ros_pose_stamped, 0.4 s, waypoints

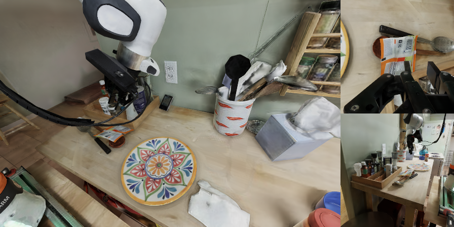R 373 -88 198, -25 50 -83, 7 86 50, 30. Camera 110 -494 448, 68 44 -59, 49 -87 -8
pose: {position: {x: 0.3725, y: -0.0879, z: 0.1980}, orientation: {x: 0.000, y: -0.956, z: -0.261, w: 0.132}}
gripper: {position: 0.0304}

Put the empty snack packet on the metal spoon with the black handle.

pose: {position: {x: 0.3637, y: -0.1165, z: 0.0744}, orientation: {x: 0.075, y: -0.878, z: -0.456, w: 0.126}}
gripper: {position: 0.0306}
